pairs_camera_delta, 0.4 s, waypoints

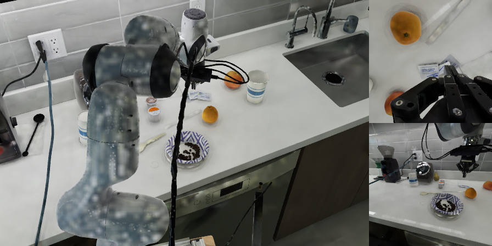R 36 -142 1499, 1 57 82, -97 -18 14, 4. Camera 1066, 0 -71 -70

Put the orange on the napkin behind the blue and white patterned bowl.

position x=+30 y=+35 z=-36 rotation rx=-3.2 ry=+13.0 rz=+16.1 grip=+59
